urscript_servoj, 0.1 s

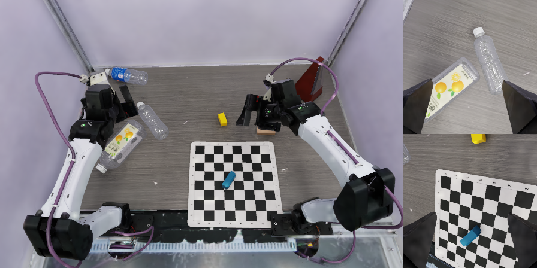R joints 19 77 64 -37 -14 27, 302 -139 183, 52 44 -73, 10 -88 -46, 89. L joints -6 63 61 -32 -16 -17, 331 306 242, 82 18 -54, 28 -95 11, 89. Camera -178 5 949, 50 3 -87, 0 -100 -3
servoj([0.3329, 1.3353, 1.1213, -0.6461, -0.2412, 0.4663]) # right
rq_move(0) # right
servoj([-0.1065, 1.0995, 1.0653, -0.5515, -0.2715, -0.2953]) # left
rq_move(0) # left

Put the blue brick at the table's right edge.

servoj([0.3658, 1.3377, 1.1182, -0.7053, -0.1683, 0.5748]) # right
